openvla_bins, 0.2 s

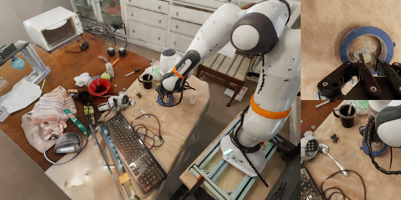R 97 -25 1090, 2 61 80, -100 3 1, 19. Camera 888, 0 -61 -80

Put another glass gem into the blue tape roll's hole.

128 130 131 129 124 123 0
